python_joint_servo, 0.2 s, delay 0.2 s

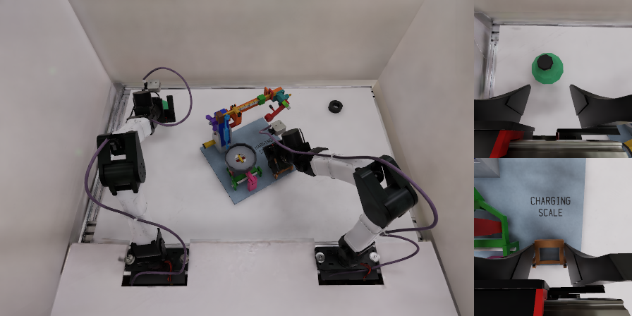R joints 30 96 50 -1 0 0, 347 -104 41, 58 34 -74, 51 -86 0, 64. L joints 6 117 78 4 4 2, 547 353 74, 82 2 -57, 3 -100 1, 92. Camera -169 41 950, 50 1 -87, -1 -100 -1
right.servo_j([0.521, 1.675, 0.875, -0.024, 0.001, -0.007])
right.gripper.move(0.064)
left.servo_j([0.105, 2.047, 1.363, 0.074, 0.068, 0.039])
left.gripper.move(0.092)

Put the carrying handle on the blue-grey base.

right.servo_j([0.526, 1.702, 0.882, -0.023, 0.014, -0.001])
right.gripper.move(0.060)
left.gripper.move(0.093)
